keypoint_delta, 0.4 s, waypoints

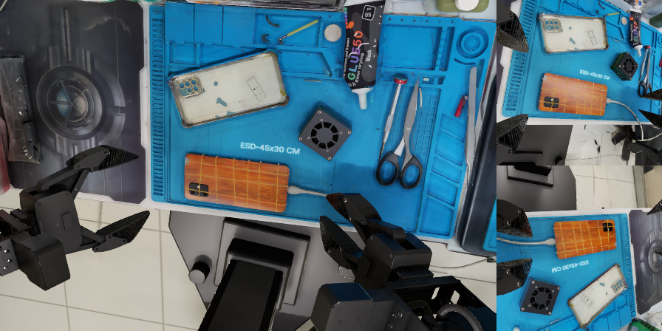R -10 626 -271, -54 83 13, 21 -2 98, 29. L -275 619 -249, 58 81 8, 10 3 -99, 82. Camera 702, -18 93 -32, 98 19 0

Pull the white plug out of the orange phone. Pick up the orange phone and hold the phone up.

R463517506508503482495505474 L560534499470505471506510471
